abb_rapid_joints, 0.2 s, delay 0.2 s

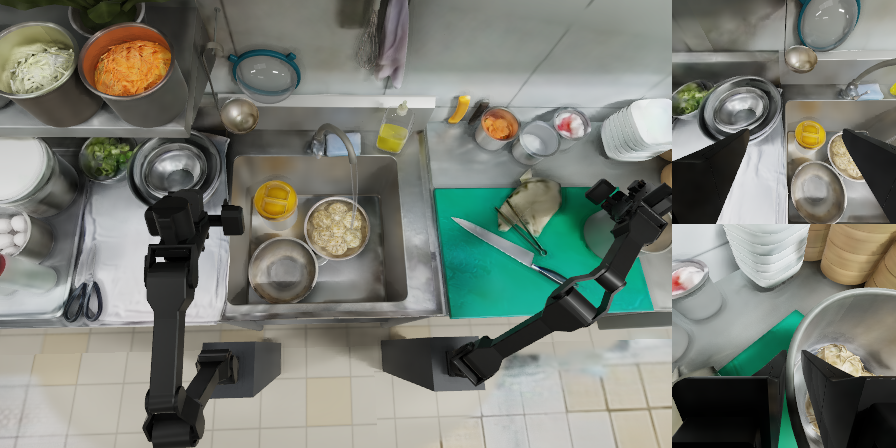R joints -49 127 111 -28 -4 -3, 410 -754 457, 53 -49 -69, -68 -73 -1, 10. L joints 1 69 75 -43 0 1, 355 317 606, 79 2 -62, 1 -100 -2, 86. Camera 57 77 1403, 30 -6 -95, -2 -100 5
T_ROB_R: MoveAbsJ [-48.8,127.5,111.2,-27.6,-4.5,-3.4], vmax, fine, tool0;
T_ROB_R: g_MoveTo 10.2;
T_ROB_L: MoveAbsJ [0.8,69.3,74.6,-43.2,-0.3,1.2], vmax, fine, tool0;
T_ROB_L: g_MoveTo 86.0;

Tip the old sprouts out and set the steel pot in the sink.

T_ROB_R: MoveAbsJ [-47.0,121.1,116.0,-39.2,-4.7,-3.4], vmax, fine, tool0;
T_ROB_R: g_MoveTo 0.0;
